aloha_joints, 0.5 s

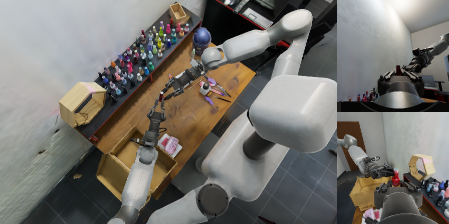R joints 64 23 -114 120 85 6 -24, 424 -10 378, 26 91 -33, 96 -29 -5, 28. L joints 158 27 -91 -119 -58 -39 -6, 421 -9 414, 44 -87 23, -88 -46 -8, 17. Camera 172 245 1330, 18 -22 -96, -77 -63 0
[2.760, 0.466, -1.591, -2.075, -1.006, -0.689, -0.100, 0.19, 1.108, 0.406, -1.996, 2.093, 1.490, 0.109, -0.415, 0.31]

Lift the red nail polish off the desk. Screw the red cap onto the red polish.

[2.717, 0.476, -1.575, -2.025, -1.109, -0.706, 0.059, 0.00, 1.093, 0.440, -1.985, 2.030, 1.481, 0.144, -0.512, 0.15]
